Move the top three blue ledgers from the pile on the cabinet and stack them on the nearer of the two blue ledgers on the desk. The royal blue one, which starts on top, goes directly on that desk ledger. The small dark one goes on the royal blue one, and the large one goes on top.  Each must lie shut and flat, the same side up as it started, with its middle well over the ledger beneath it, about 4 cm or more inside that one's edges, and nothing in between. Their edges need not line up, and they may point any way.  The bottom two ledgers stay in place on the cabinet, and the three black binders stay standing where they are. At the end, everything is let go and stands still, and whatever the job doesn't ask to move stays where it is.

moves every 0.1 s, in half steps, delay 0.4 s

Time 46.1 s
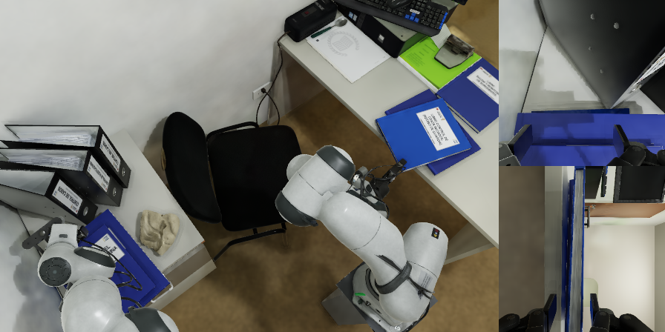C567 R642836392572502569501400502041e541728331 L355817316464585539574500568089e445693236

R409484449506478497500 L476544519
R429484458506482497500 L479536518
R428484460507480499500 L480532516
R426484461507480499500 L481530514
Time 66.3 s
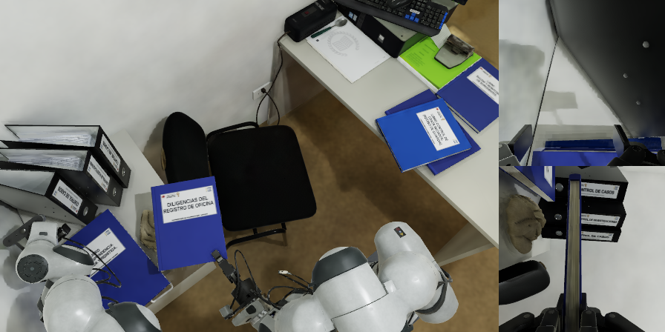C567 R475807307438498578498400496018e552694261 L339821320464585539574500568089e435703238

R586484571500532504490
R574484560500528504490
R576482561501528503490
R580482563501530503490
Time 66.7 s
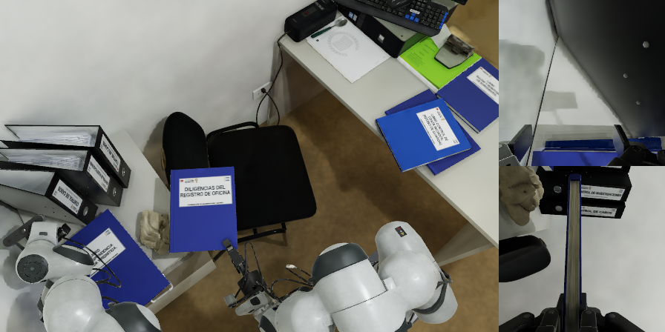C567 R484807316448498585498400497018e551693263 L339821320464585539574500568089e435703238

R587482569501534503490
R575484558500528504490
R579486560500530504490
R583488560501530503490
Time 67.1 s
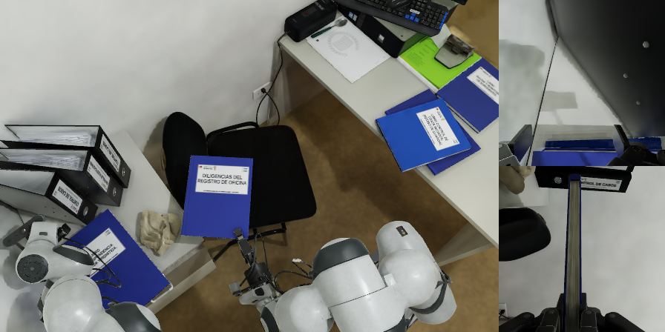C567 R493807324459498591498400497018e551693265 L339821320464585539574500568089e435703238

R592488565501534503490
R579490551501528503490
R581492552500530504490
R585496552500530504490
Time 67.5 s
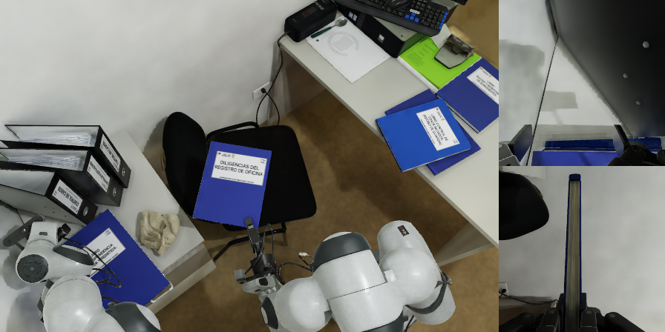C567 R501807333470498595498400497018e551692267 L339821320464585539574500568089e435703238

R594498557501534503490
R581498547499528502490
R583502548499530502490
R587504549499532502490
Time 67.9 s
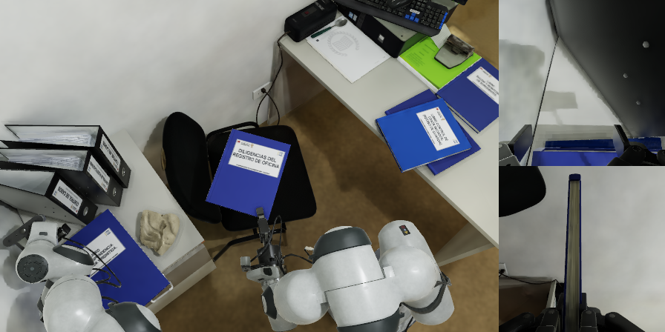C567 R512807342483497599498400497018e550692270 L339821320464585539574500568089e435703238

R597506552501534503490
R584506542501530503490
R587508541501530503490
R590510543501532503490
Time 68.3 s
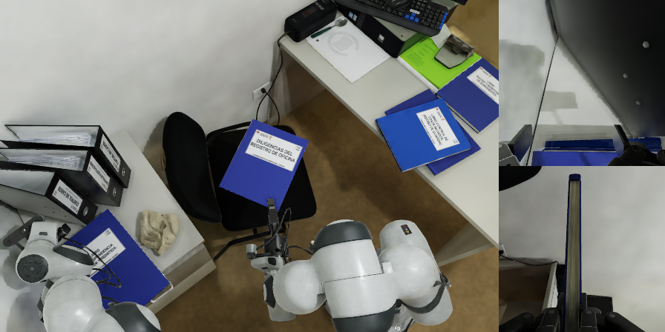C567 R520807349493497600497400497018e549692273 L339821320464585539574500568089e435703238

R599512548502534501490
R586510539502528501490
R589512538502530501490
R593514538503530502490
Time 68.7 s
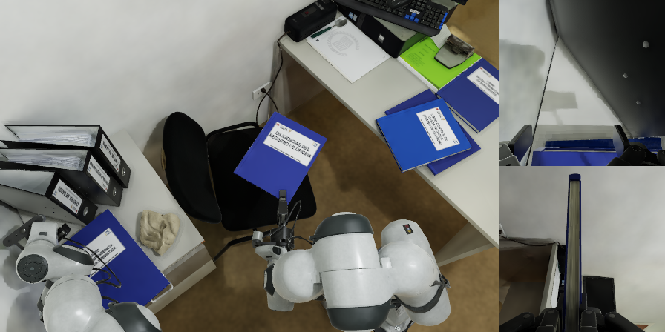C567 R530808356506498600497400498018e549692277 L339821320464585539574500568089e435703238

R602516543504534500490
R586514534504528500490
R590514536504530500490
R592514535504532500490
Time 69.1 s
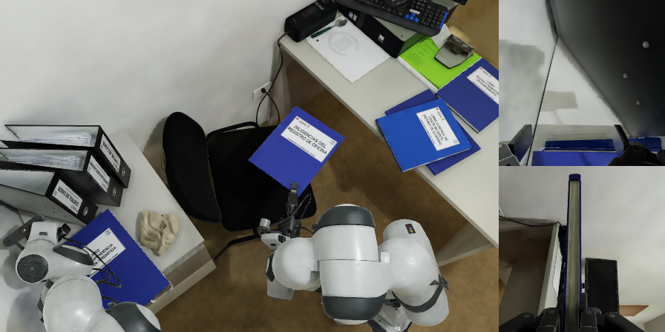C567 R540809363518499598498400499018e548692281 L339821320464585539574500568089e435703238

R602514538504534500490
R585512531505530498490
R587514532505530498490
R590514532505532498490
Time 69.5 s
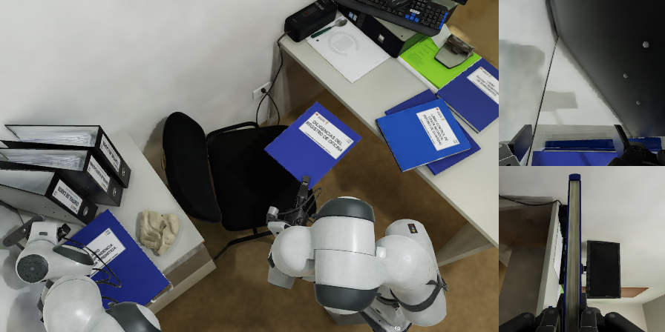C567 R551810369530499596498400500018e547693285 L339821320464585539574500568089e435703238

R596516537505534498490
R579514530505530498490
R582516534505530498490
R584516535505532498490
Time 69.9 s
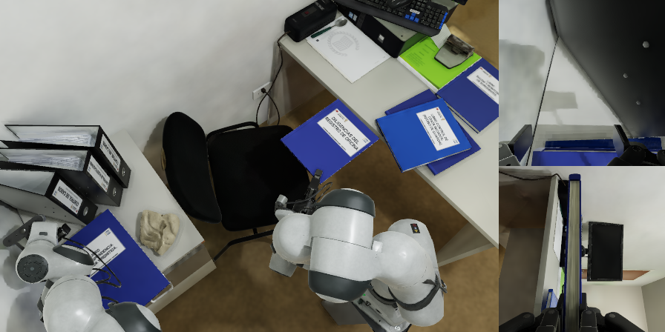C567 R564811375542499591497400501018e546694290 L339821320464585539574500568089e435703238

R593518538505534498490
R579514530505530498490
R582514534506530497490
R584514535505532496490
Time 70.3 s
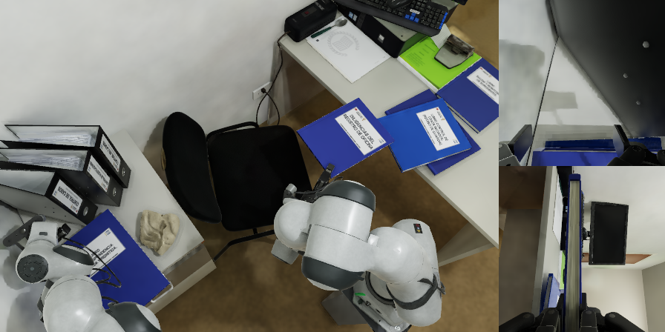C567 R573812380551500586498400501018e546695295 L339821320464585539574500568089e435703238

R590514541505534496490
R576512533503530495490
R579510535503532495490
R583510537503532495490
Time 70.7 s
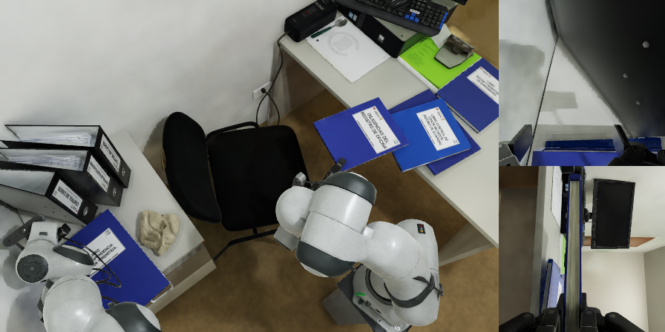C567 R584814386561500579499400501018e545697301 L339821320464585539574500568089e435703238

R589508542503534495490
R575508535501530494490
R578508537502530492490
R579508539502532492490
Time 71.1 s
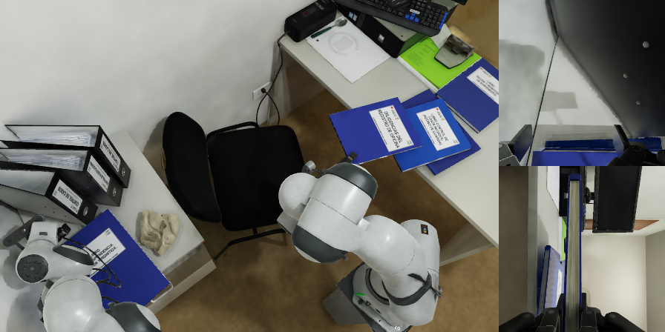C567 R595814391571500571499400501018e545700307 L339821320464585539574500568089e435703238

R585508545501534494490
R571510537501528494490
R572516540501528494490
R575522542501530494490
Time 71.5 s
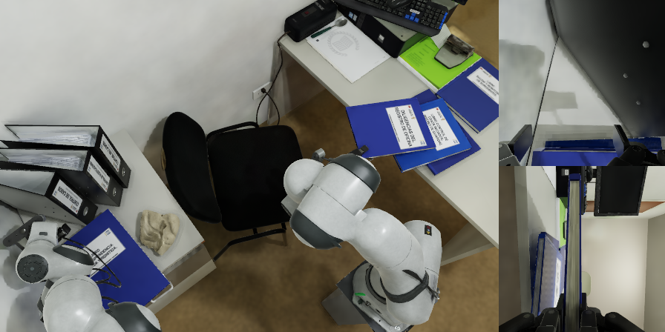C567 R605814397579500561499400501018e547702314 L339821320464585539574500568089e435703238

R574526544501530494490
R570540543501526494490
R560550536501520494490
R549554527501516494490
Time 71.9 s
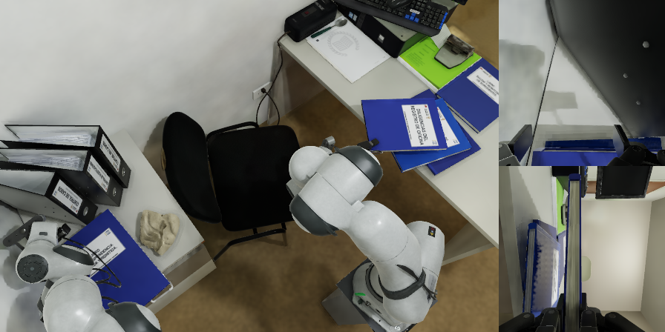C567 R615815403586500551500400501018e548705321 L339821320464585539574500568089e435703238

R536548518501514494490
R524546511501510494490
R515542506500508496490
R511540501499508497490
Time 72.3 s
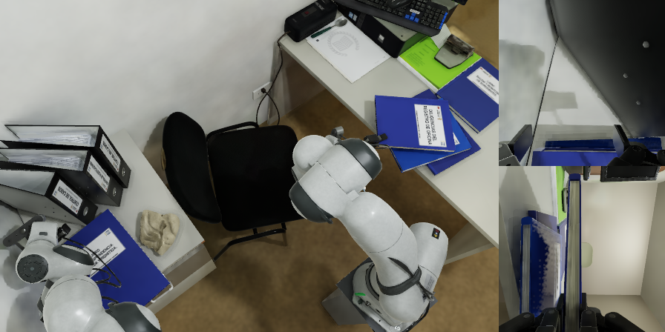C567 R624818409591500542500400501018e549710329 L339821320464585539574500568089e435703238

R511538497499508497490
R514536496499508497490
R515536494499508497490
R516538493501508498490
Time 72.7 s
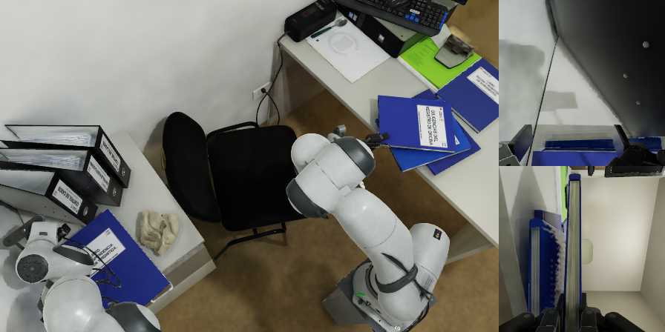C567 R627823412592500540500400500018e548716332 L339821320464585539574500568089e435703238

R516532493501508498490
R514528492502508497490
R512522491502506497490
R512520491502506497490
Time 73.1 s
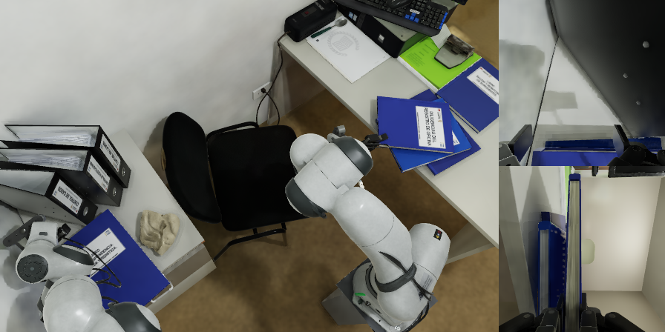C567 R627826413592501540500400501018e548718334 L339821320464585539574500568089e435703238

R510520490502506497490
R510520490502506497490
R510518490502506497490
R510516490
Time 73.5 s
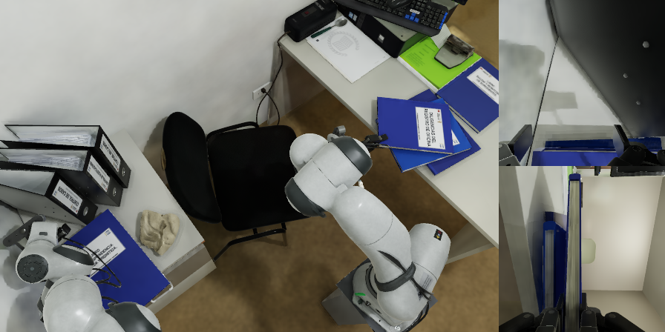C567 R628827413592501539501400501018e548720334 L339821320464585539574500568089e435703238

R507510492
R503506495
hold
hold
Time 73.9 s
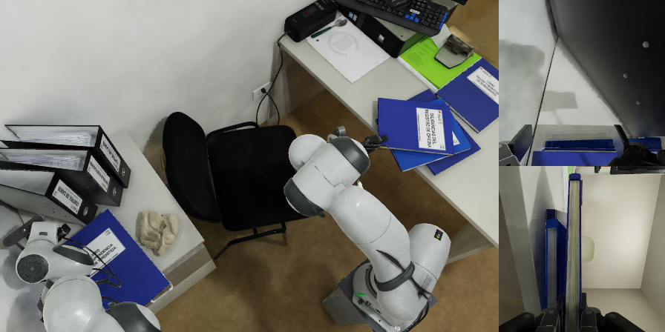C567 R628828413592499538499400500018e547722335 L339821320464585539574500568089e435703238

hold
hold
hold
hold
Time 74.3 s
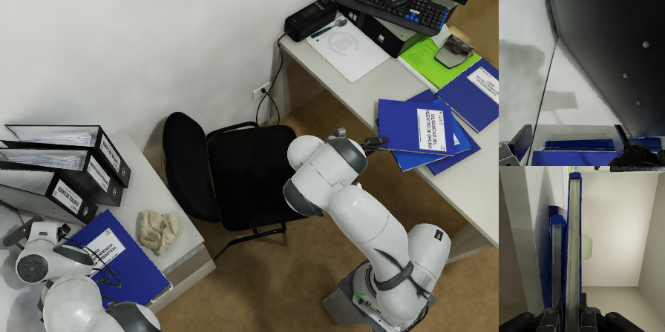C567 R629830412593498537498400500018e547724336 L339821320464585539574500568089e435703238

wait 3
R499498497498500503526
R499498497498500503526
R499500497499500502526
R499502497497500501518
R499504497497500501506
R498506499
R498506499
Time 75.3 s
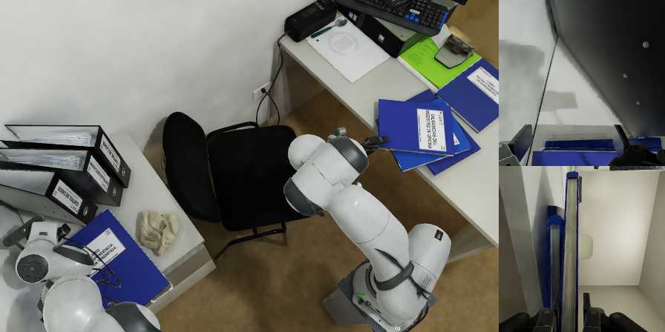C567 R629829412593499536499400499032e547723336 L339821320464585539574500568089e435703238

R497506501
R497506501
R499506502
R499504502
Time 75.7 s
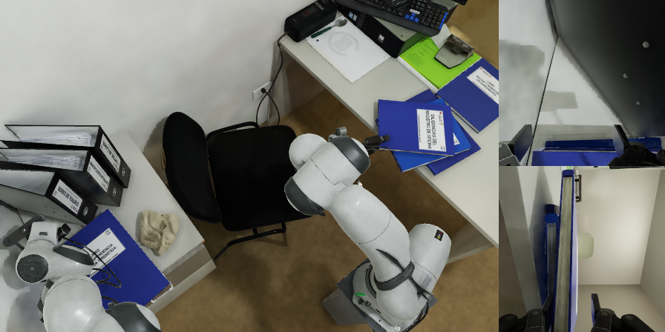C567 R629829412593499536499400499044e548722336 L339821320464585539574500568089e435703238

R501504503
hold
hold
hold
hold
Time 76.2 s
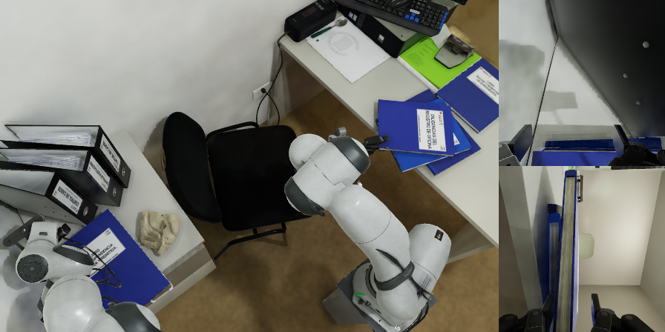C567 R629829412593500536499400500044e547722335 L339821320464585539574500568089e435703238

R473500492 L499518502
R445500479500498500500 L498536503
R447500480 L497536505
R429492472501492498500 L495542509
R422486463502488497500 L490542513
R426482456504488497500 L487538516
R424480447504482497500 L484536516
R423480441504478500500 L484534516
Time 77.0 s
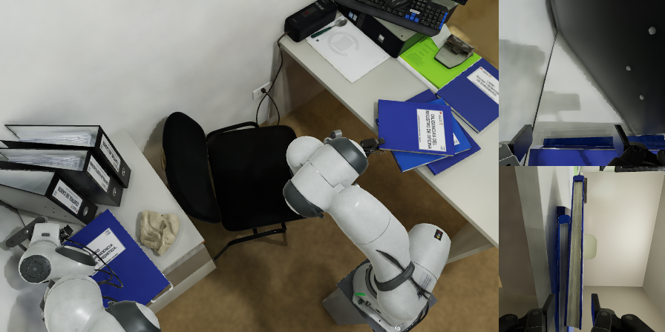C567 R624831410593501537501400501044e546722334 L339825319464585538574500568089e434704239

R421480436506474501500 L484532516
R439478450506478501500 L485524515
R435476452506476501500 L486518513
R432476458506472501500 L489514512
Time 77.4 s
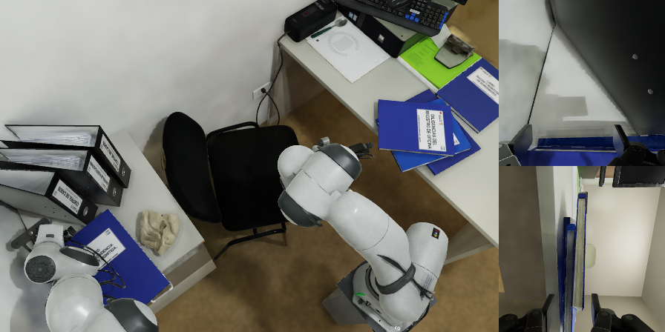C567 R613832405590501544500400503044e542721328 L339831319464585538573500568089e432708240

R421478456506468501500 L490512510
R433478465505472498500 L490510510
R429478463505470498500 L494510506
R425480465506468501500 L498510503
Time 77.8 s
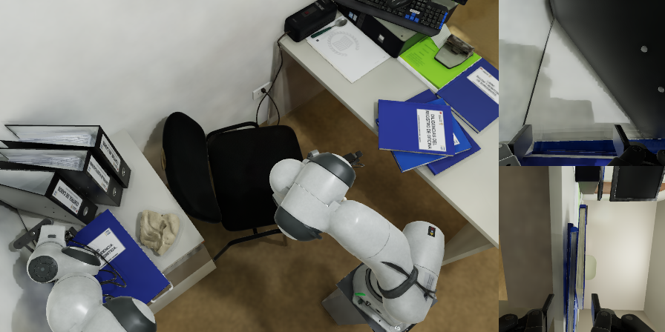C567 R602832397585502553500400503044e539718320 L339835320464585538573500568089e431711241

R417480463506466501500 L501512498
R431480468506470501500 L501510498
R426478468506470501500 L506512494
R422478468506468501500 L509516491
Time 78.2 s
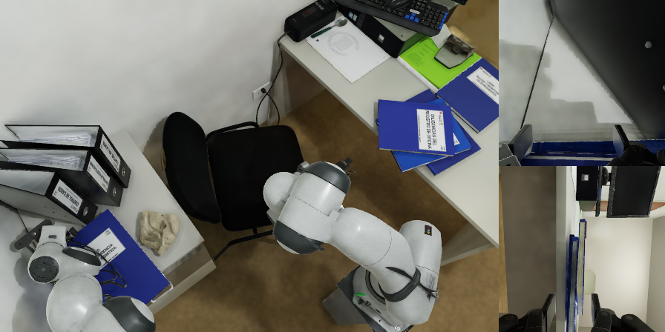C567 R592832391578502563500400503044e536716313 L339836320464585538573500568089e430712241

R415480464506466501500 L514518487
R428480469506470501500 L515520485
R424480467505468503520 L520520481
R420480467505468503520 L525522475
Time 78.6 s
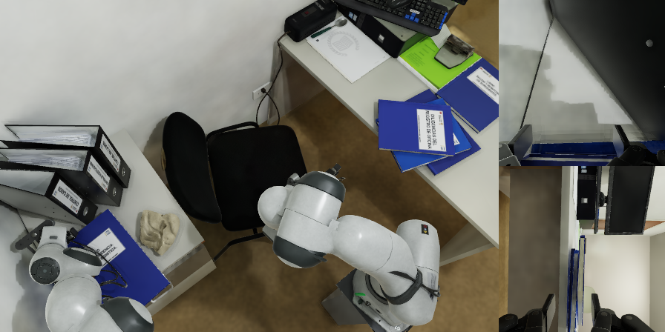C567 R581832385569502572499400503044e534715306 L338837320464585539573500568089e429713241

R413480463505464503519 L530524471
R427480471505470503508 L531524469496502495500
R424480467505470503500 L536524465495502493500
R423482466505468503500 L541524459495502493500
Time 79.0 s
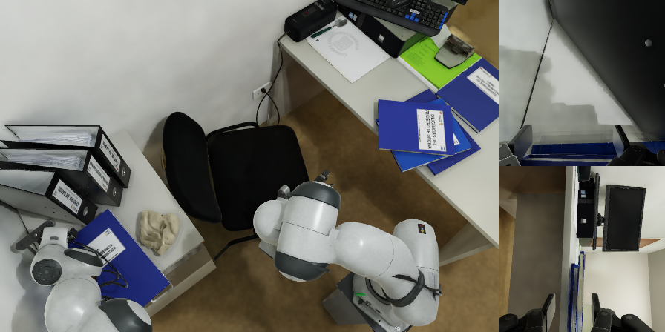C567 R570832380559501580499400502050e533714300 L338837320462584540573500568089e428713240

R413482463505464503500 L546524455495502493500
R426482468505470503500 L549526454495504493500
R425482463505468503500 L552526451493504492500
R421484461505468503500 L555526450493504492500
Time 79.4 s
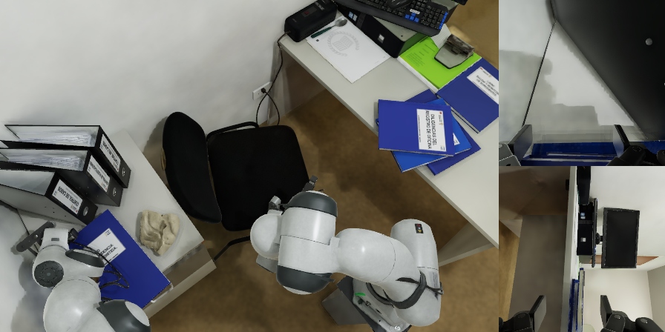C567 R559832375549502587499400502063e532713294 L338836320461583541573500568089e428713239

R411484458504464505500 L556526449490506492500
R426484464504470505500 L554526452490506492500
R423484462504470505500 L553526454490506492500
R419484457504468505500 L552528456492506493500
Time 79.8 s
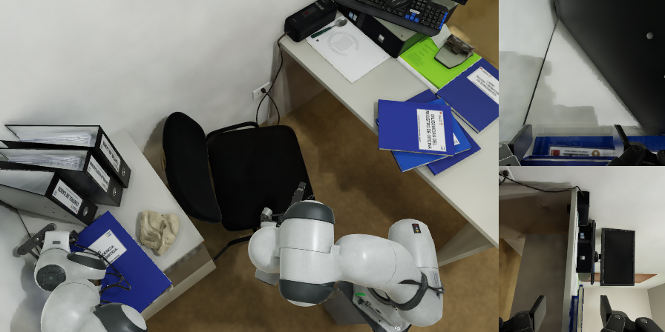C567 R548832369537501593498400502063e532713288 L339836318461582541572500569089e427712238

R410484452504464505500 L551528457493506492500
R424486460504470505500 L549528461493506492500
R422486455504470505500 L548528463491508491500
R419488453504468505500 L547528464490508492500
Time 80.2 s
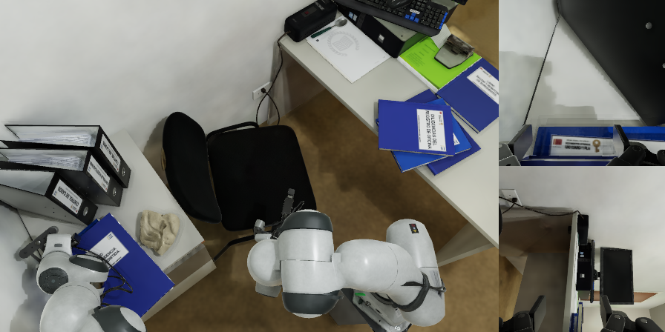C567 R538832363525502597498400502063e532712283 L341836315460582541572500570089e427710236

R411488446503464506500 L547528464490508492500
R425488454503470506500 L544528465490508492500
R425488449503470506500 L544528465492508493500
R421488445503468506500 L544528465492508493500
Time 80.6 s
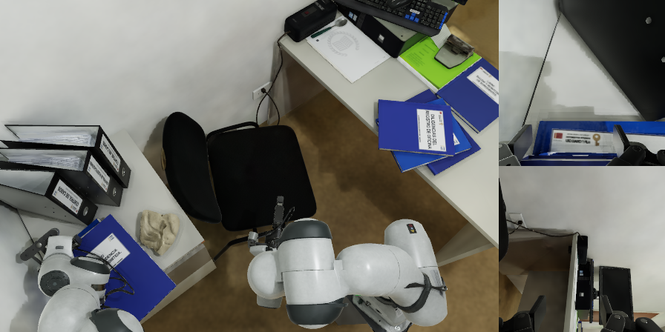C567 R528832357512502599497400502063e533712278 L342836314460582541571499570089e427709235

R413488438503466506500 L544528465492508493500
R429488447503470506500 L544528465490508492500
R429488442504470505500 L539508471490508492500
R427488439504468505500 L533488477490508492500
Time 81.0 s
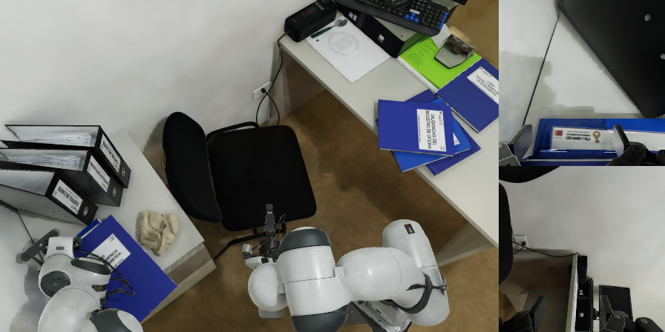C567 R517832349497502600497400502063e533712273 L343836314460582541572500570089e427709235

R419490432504466505500 L528468483490508492500
R432490442503470506500 L526464487492506493500
R432492437504470505500 L521446491492504493500
R429492433503468504500 L517432498494502494500
